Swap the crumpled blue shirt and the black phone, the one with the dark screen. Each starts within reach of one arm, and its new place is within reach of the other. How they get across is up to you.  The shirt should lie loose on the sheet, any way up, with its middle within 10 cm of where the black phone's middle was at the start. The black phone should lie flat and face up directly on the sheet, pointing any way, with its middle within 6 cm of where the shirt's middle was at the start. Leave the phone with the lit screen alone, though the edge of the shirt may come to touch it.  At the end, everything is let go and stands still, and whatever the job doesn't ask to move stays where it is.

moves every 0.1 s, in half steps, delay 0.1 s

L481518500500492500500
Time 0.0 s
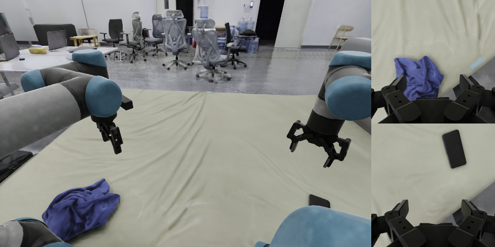C531 R592598358501600502566501425085 L436600375501600500567500426085

L433562496500474500500
L369620483500450500500
L323662455498434501500
L315674424498428501500
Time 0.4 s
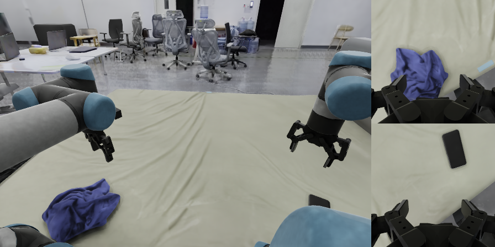C531 R592597358501600502566501425085 L421613374501600500580500440085

L343654405498436501500
L395608421500454500500
L450552456500478500500
L488516485498494501500
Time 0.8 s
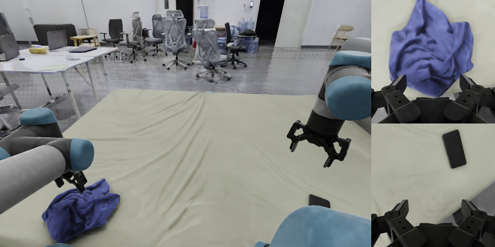C531 R592597358501600502566501425085 L396637361500600500596500472085

L501504496
L501504496
hold
hold
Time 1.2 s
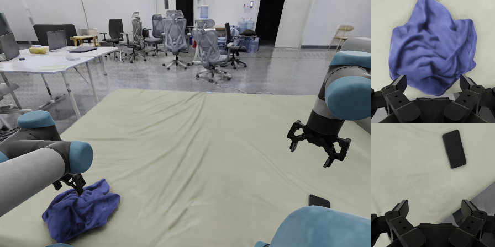C531 R592597358501600502566501425085 L395638360500600500596500473085

hold
R506508504
R527532516500496500500
R553568530498490501500
R579606537498484501500
R596636536496482501500
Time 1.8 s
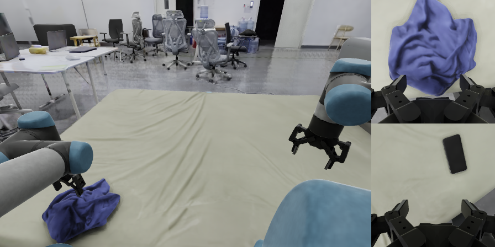C531 R598605362502600502569500428085 L395638360500600500596500473085

R605656526498480501500
R603668510496478501500
R597670491498478501500
R582662475497478503500
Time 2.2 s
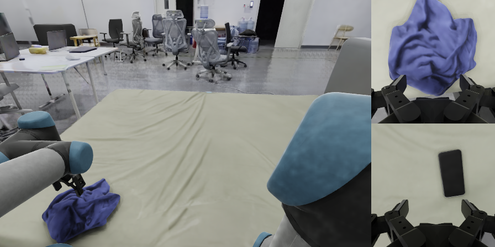C531 R616632366501600501578500438085 L395638360500600500596500473085

R566646464497480503500
R548622462497482503500
R530594466498488501500
R517558475500492500500
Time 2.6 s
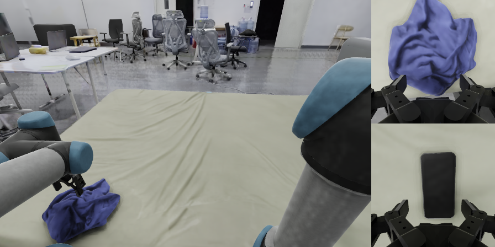C531 R628656361500600500585500448085 L395638360500600500596500473085

R505528485
R500510494
R497504497
R497504497
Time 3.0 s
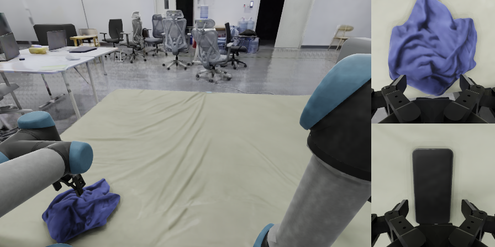C531 R629661358501600500586500450085 L395638360500600500596500473085

R497504497
R497504497
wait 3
R501508504 L500508500
R503516509499502503500 L499516498
R505522513 L499522498
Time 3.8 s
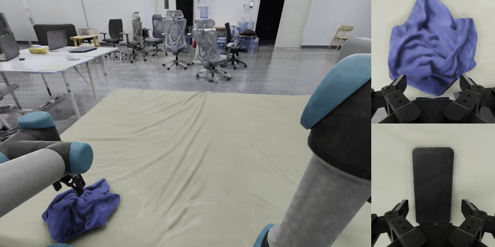C531 R629663358500600500586500450085 L395639360500600499596500473085

R505522515 L502520499
R505522515 L502520499502498499500
R505520515 L502522499
R504520511 L500524500
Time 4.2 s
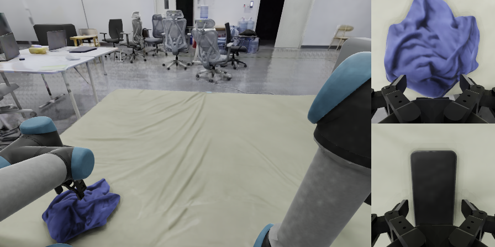C531 R630667360499600499586500449085 L395643359500600500596500474085

R503522508 L501524502
R499520504 L501520502
R499518503 L501518502
R499510503 L501512502
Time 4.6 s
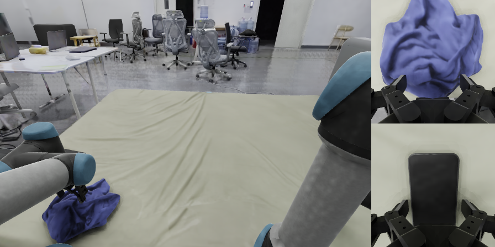C531 R630671361499600500586500449085 L395647359500600500597500474085

R499508503 L501508502
R498504501500502500494 L501504502500502500460
R498502501500502500494 L501502502500502500460
R498500501500500500491 L501502502500500500460
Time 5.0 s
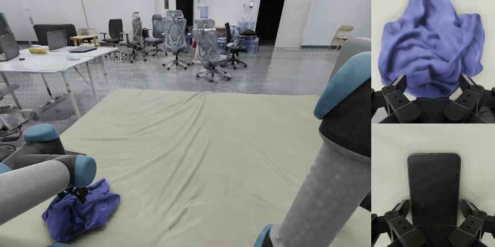C531 R630672361499600500586500448082 L395648359500600500596500474077

L501500502502500499460
R501500502500500500493 L501500502502500499460
R501498502 L500500500502500499460
R501498502500500500488 L500500500500500500469
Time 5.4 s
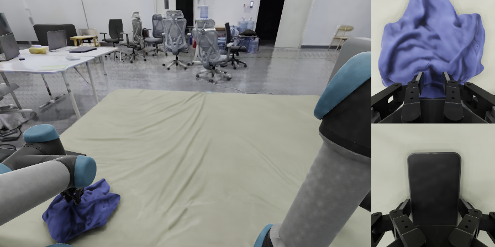C531 R630672361499600500586500448074 L395648359500600500596500474024

R500496500500498500491 L500500500500500500483
R501496502500500500460 L500498500500500500490
R501494502500500500460 L500498500500500500490
R501484502500500500460 L500488500500500500490
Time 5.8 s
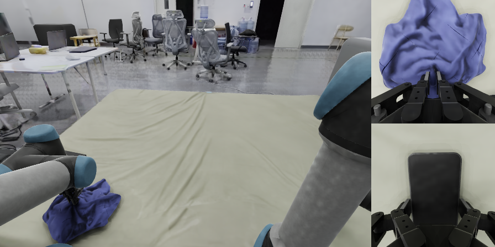C531 R630672361499600499586501448073 L395648359500600500596500474010

R502474499 L500476500
R503468501 L501466502
R503468501 L501464502
R503468503 L499466503
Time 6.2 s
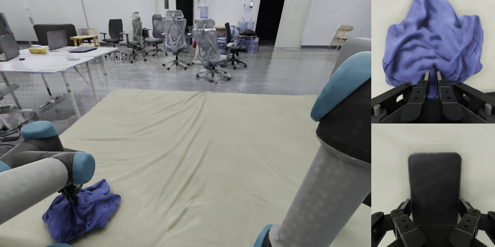C531 R630668361499600499586501449073 L395645359500600500596500474010

R503466503 L501464502
R503478503 L501476502
R503488501 L501486502
R503496501
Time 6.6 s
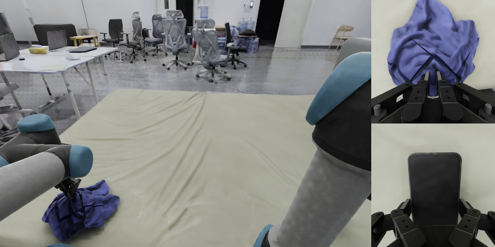C531 R630664361499600499586501449073 L395640359500600500596500474010

R503496501
R503496501
R503496501
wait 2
L498494507
L494478525500498500490
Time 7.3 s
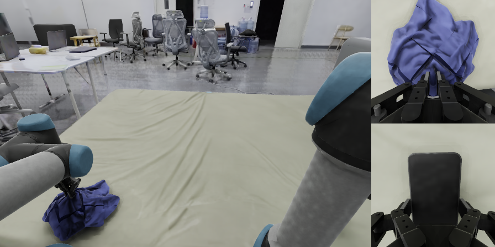C531 R630663362499600499586501449073 L395639359500600500596500474010

L487454553500494500490
L479434584500490500490
L471418608500488500490
L461412629500488500490
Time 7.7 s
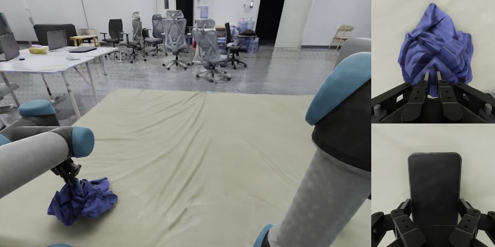C531 R630663362499600499586501449073 L393631370500600501597500477010

L449408642500486500490
L438414652498484501490
L427422653498484501490
L420434652498484501490
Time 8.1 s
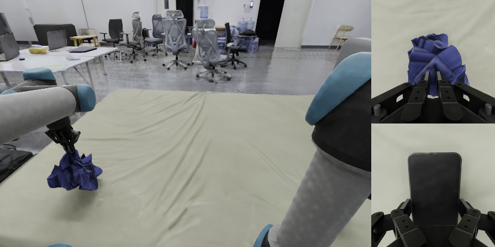C531 R630663362499600499586501449073 L384614396500600500599500486010

L413446644500484500490
L414460628500486500490
L418474610500488500490
L427484588498490501490
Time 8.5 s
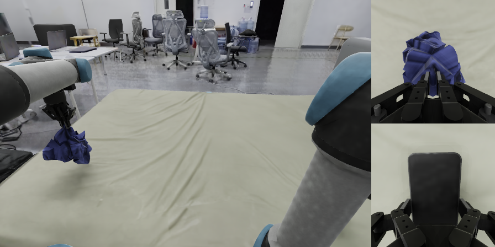C531 R630663362499600499586501449073 L369604421500600500600500495010

L443492565498490501490
L463498539500494500490
L483502517
L495504504
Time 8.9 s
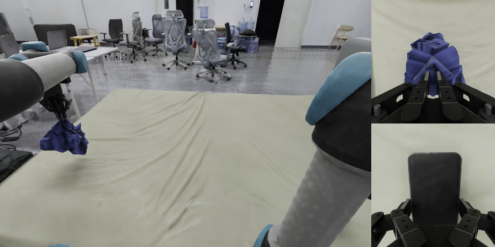C531 R630663362499600499586501449073 L360602432500600500600500500010

hold
hold
hold
hold
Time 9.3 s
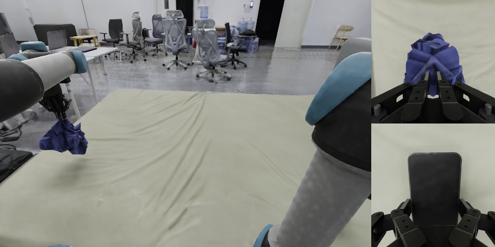C531 R630663362499600499586501449073 L359602432500600500600500500010

R498500505
R492498520500494500490
R484494544500488500490
R470490570500478500490
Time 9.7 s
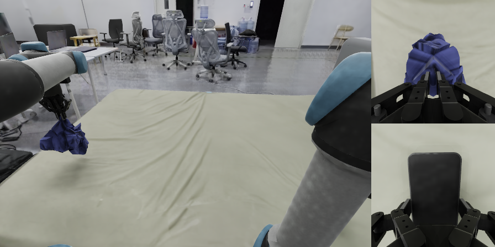C531 R630663364499600500587500450073 L359602432500600500600500500010

R455488595500472500490
R435488615500466500490
R414488633500460500490
R386488645498456501490
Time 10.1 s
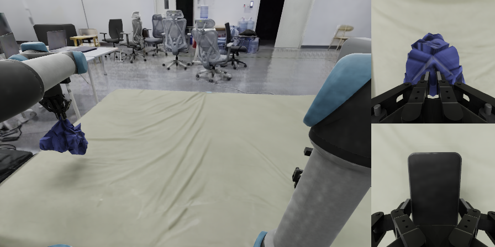C531 R622660381500600500594500466073 L359602432500600500600500500010

R355488654498450501490
R322490655498448501490
R288492650500444500490
R254496637500442500490
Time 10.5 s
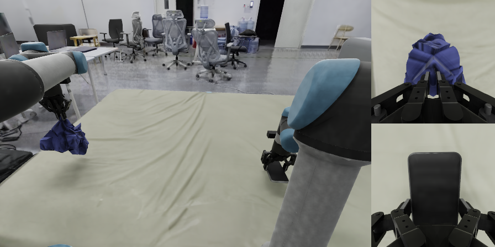C531 R595657409500600500600500496073 L359603432500600500600500500010

R221500617500438500490
R193502591498438501490
R296506547498460501490
R282508525497460499490
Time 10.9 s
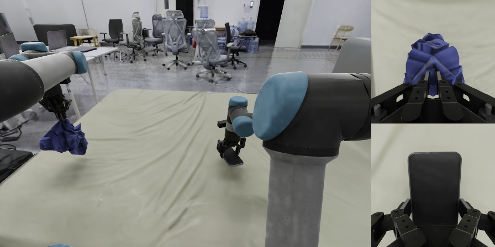C531 R547655429500600500595500532073 L359603432500600500600500500010

R246512502499456498490
R271508501500460500490
R272514473500462500490
R247516446498456501490
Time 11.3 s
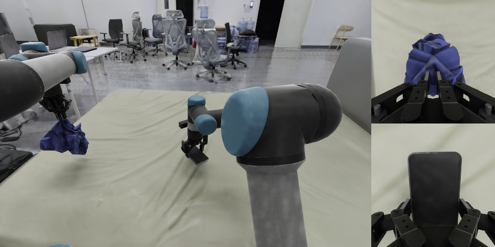C531 R508656431500600500585500553073 L359603432500600500600500500010

R272514450499462498490
R285516426497462499490
R272520397499460498490
R297518407500464500490
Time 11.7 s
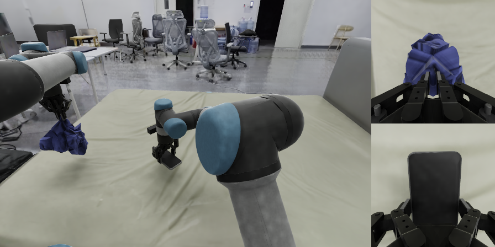C531 R467657421500600500569500572073 L359603432500600500600500500010

R315520392500468500490
R315520375498466501490
R334518387500470500490
R359520385499474498490
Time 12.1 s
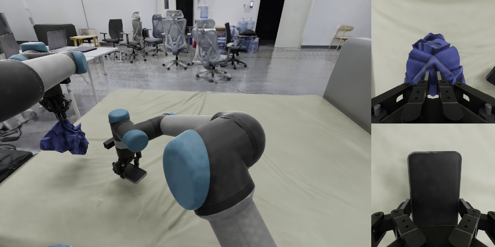C531 R430659401500600500551500586073 L359603432500600500600500500010

R366522376499474498490
R336522340499466498490
R374522362500472500490
R410518392500480500490
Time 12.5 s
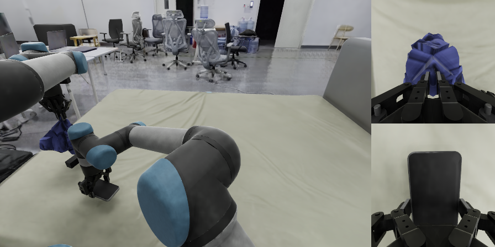C531 R405661378500600500536500593073 L359603432500600500600500500010

R448516432497488499490
R477512466499494498490
R493510487
R498510494
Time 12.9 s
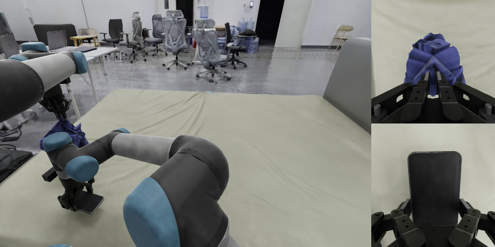C531 R396663367500600500530500595073 L359603432500600500600500500010

R499508496
R499508496
R501506496
R499504498
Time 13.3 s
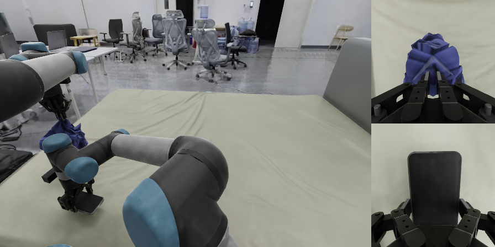C531 R396663367500600500530500596073 L359603432500600500600500500010

hold
hold
hold
hold
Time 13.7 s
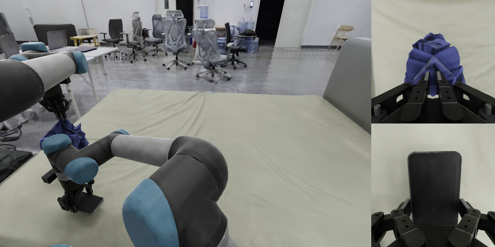C531 R396664367500600500529500596073 L359603432500600500600500500010

R499510498
R501520497
R502520499
R502520499
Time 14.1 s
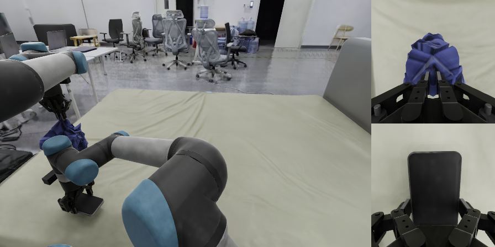C531 R396665367500600500529500596073 L359603432500600500600500500010

R500518500
R500522500
R501516502
R500514500
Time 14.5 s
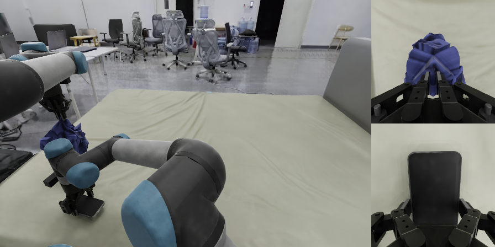C531 R396668367500600500529500596073 L359603432500600500600500500010

R502512499
R502510499500500500514
R503506501500500500512
R501502502500500500512
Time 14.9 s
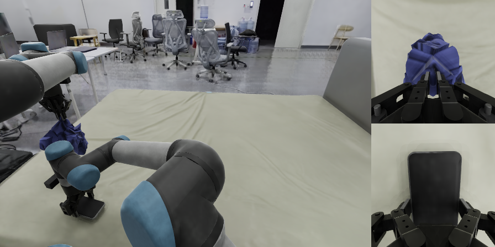C531 R396670366500600500529500596075 L359603432500600500600500500010

R501502502500500500508
R501490502
R501478502
R501468502
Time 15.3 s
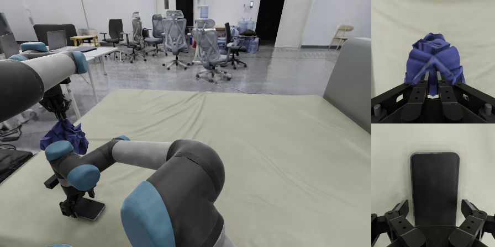C531 R396669366500600500529500596085 L359603432500600500600500500010

R501464502
R499472503
R499480503
R499488503
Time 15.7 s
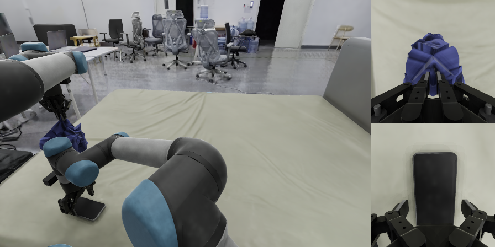C531 R396666366501600500529500596085 L359603432500600500600500500010

R499490503
R499490503
R499492503
R501496502
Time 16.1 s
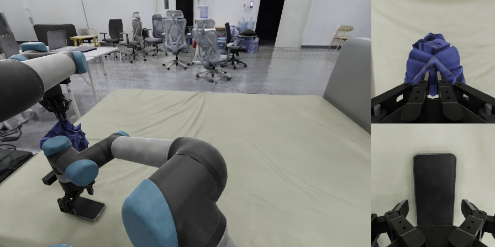C531 R396665367500600500529500596085 L359603432500600500600500500010

hold
hold
R508492510500502500500
R529468539498508501500
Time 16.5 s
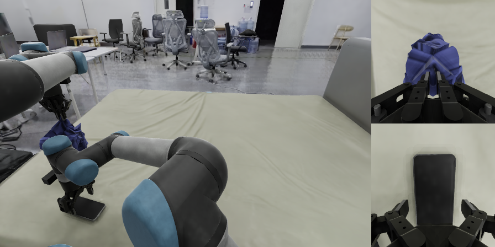C531 R396665367500600500529500596085 L359603432500600500600500500010

R561434582498516501500
R602398625500524500500
R642368653500530500500
R687342671500536500500
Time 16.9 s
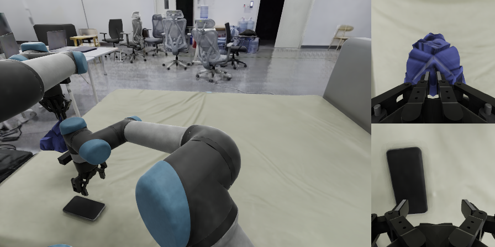C531 R408651383500600500539500592085 L359603432500600500600500500010

R632392612500526500500
R659380611499528498500
R705356616499536498500
R685372602500532500500
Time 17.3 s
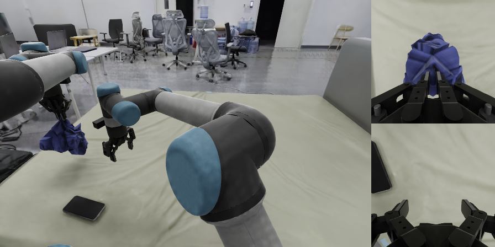C531 R437628406500600500555500583085 L359603432500600500600500500010

R704366584500534500500
R745348567500540500500
R721362559500536500500
R726364527501538502500
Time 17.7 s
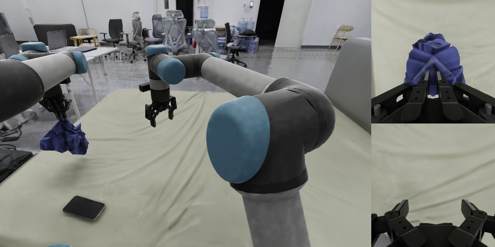C531 R479600422500600500574500567085 L359603432500600500600500500010

R755352500498542501500
R726370498500538500500
R715380466500538500500
R728374431500542500500
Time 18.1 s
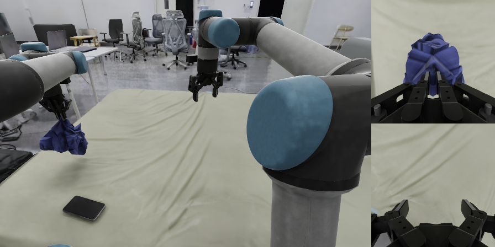C531 R519577423500600500587500549085 L359603432500600500600500500010

R703388438500538500500
R678400415500536500500
R671400386500540500500
R652412397500536500500
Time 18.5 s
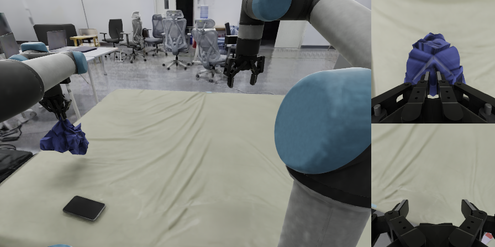C531 R554556410500600500596500527085 L359603432500600500600500500010

R622424389500534500500
R610430374498536501500
R631410326500546500500
R593430337500542500500
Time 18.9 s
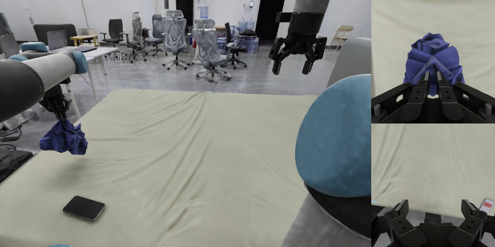C531 R580540386500600500600500502085 L359603432500600500600500500010

R562446359500536500500
R537464385498530501500
R521476416498520501500
R512488449500512500500
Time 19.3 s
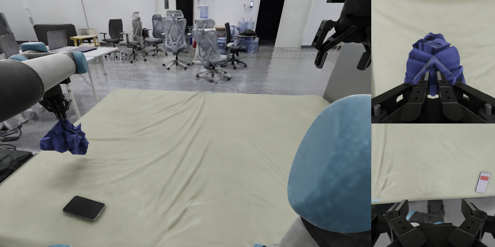C531 R591530361500600500598500481085 L359603432500600500600500500010

R506496481
R503502497
hold
hold
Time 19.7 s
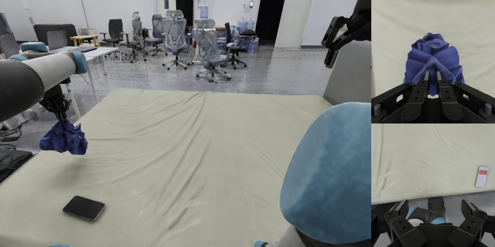C531 R592529357501600500597499477085 L359603432500600500600500500010

hold
hold
hold
L509500507
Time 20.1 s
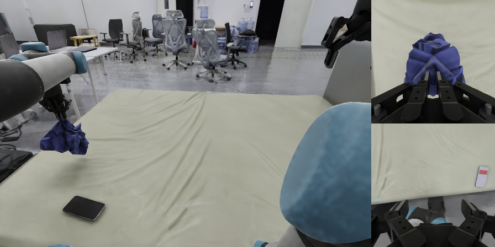C531 R592529357501600500597499477085 L359603432500600500600500500010

L534498528499506498490
L574498558501516497490
L623496588505524496490
L673496608507532495490
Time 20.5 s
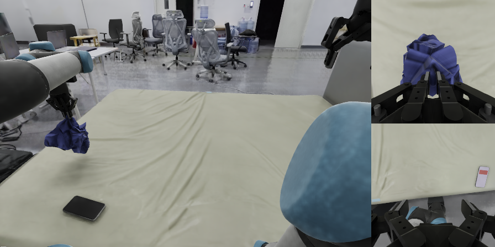C531 R592529357501600500597500477085 L367603438501600500600499495010

L720494621508538493490
L767494623507544491490
L685494578506530492490
L713496568506532492490
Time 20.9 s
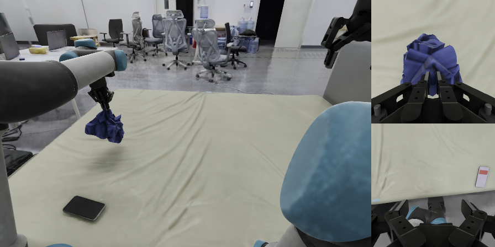C531 R592529357500600500597500477085 L405602459506600504596496472010

L766496560507540489490
L742496552506536492490
L760498526505538490490
L807498503505544490490
